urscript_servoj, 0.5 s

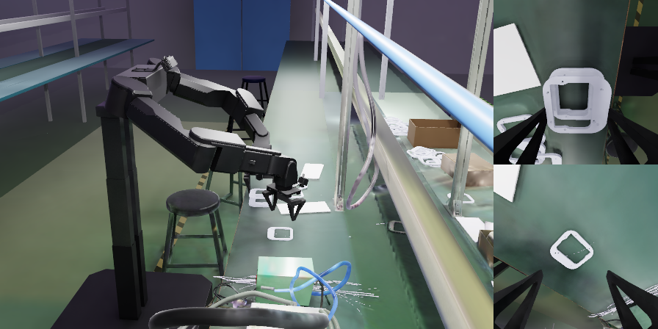R joints -70 36 89 -67 -75 13 73, 525 -243 85, 0 0 -100, 71 -70 0, 99. L joints 66 -20 -97 77 60 -27 -61, 430 31 38, 1 -14 -99, -100 0 -1, 85. Camera 560 -1766 809, -10 93 -34, 99 10 0
servoj([-1.2181, 0.6318, 1.5518, -1.1651, -1.3104, 0.2220, 1.2732]) # right
rq_move(3) # right
servoj([1.1592, -0.3538, -1.6849, 1.3480, 1.0542, -0.4670, -1.0604]) # left
rq_move(37) # left

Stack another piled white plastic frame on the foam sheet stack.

servoj([-1.2147, 0.6303, 1.5508, -1.1588, -1.3186, 0.2275, 1.2750]) # right
rq_move(0) # right
servoj([1.1539, -0.3509, -1.6787, 1.3445, 1.0528, -0.4695, -1.0596]) # left
rq_move(55) # left
